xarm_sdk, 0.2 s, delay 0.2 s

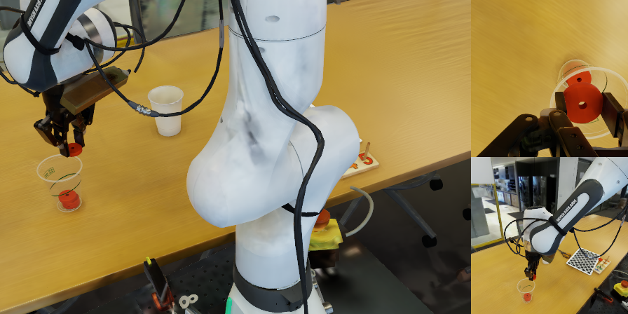R 468 184 163, 3 3 -100, -47 88 2, 37. Camera -465 319 832, 69 -38 -62, -49 -87 -1
arm.set_servo_cartesian([467.9, 183.9, 163.0, 178.9, 2.2, -152.2])
arm.set_gripper_position(358)

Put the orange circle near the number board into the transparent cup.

arm.set_servo_cartesian([482.2, 217.2, 125.3, 179.8, -0.1, -155.7])
arm.set_gripper_position(1)
